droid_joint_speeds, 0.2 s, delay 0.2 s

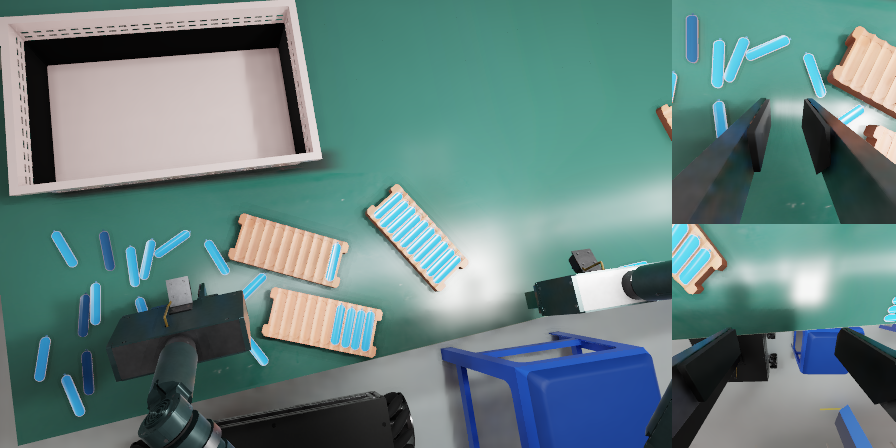R joints -71 72 100 -112 16 134 -4, 421 -426 116, -2 -2 -100, -1 -100 2, 80. L joints -109 -99 150 -93 11 97 -63, 499 92 58, 43 -1 -90, 7 -100 4, 25. Camera 444 3 797, 17 -17 -97, -15 -98 15

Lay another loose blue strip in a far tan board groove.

[0.00, 0.00, 0.00, 0.00, 0.00, 0.00, 0.00, 0.00, 0.13, 0.19, -0.07, -0.08, 0.06, -0.01, -0.07, 0.71]
